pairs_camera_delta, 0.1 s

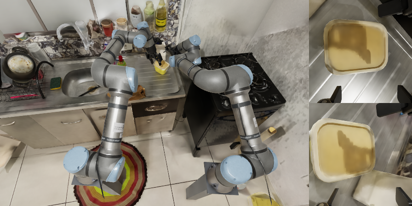R 101 -379 1367, -57 13 81, -55 -80 -26, 82. L 16 -304 1310, 31 67 68, 72 31 -63, 82. Camera 1159, 1 -56 -83

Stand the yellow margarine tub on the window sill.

R: position x=+2 y=-1 z=+0 rotation rx=-0.1 ry=+0.0 rz=+0.0 grip=+6 | L: position x=-1 y=-1 z=-1 rotation rx=+0.0 ry=-0.2 rz=-0.3 grip=+6
